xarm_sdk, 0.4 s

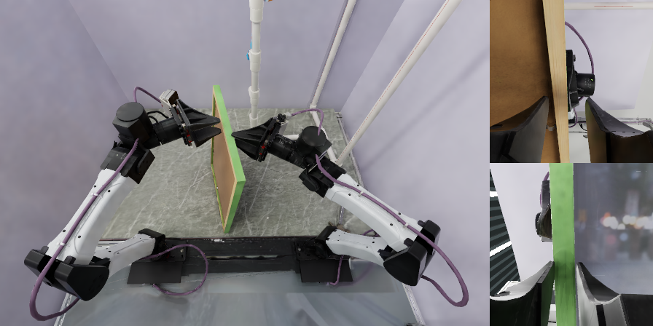R 218 12 421, 45 89 10, -7 15 -99, 22. L 247 70 437, 45 -89 0, 0 0 100, 37. Camera -123 6 855, 52 -3 -86, -2 -100 2
right.set_servo_cartesian([218.5, 11.7, 421.4, -84.3, 7.6, -26.0])
right.set_gripper_position(208)
left.set_servo_cartesian([247.4, 69.8, 437.4, 90.0, -0.1, 26.9])
left.set_gripper_position(357)

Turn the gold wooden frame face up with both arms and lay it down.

right.set_servo_cartesian([220.9, 10.2, 420.8, -84.8, 6.4, -26.7])
right.set_gripper_position(0)
left.set_servo_cartesian([249.5, 75.6, 440.4, 90.7, 0.9, 28.0])
left.set_gripper_position(365)
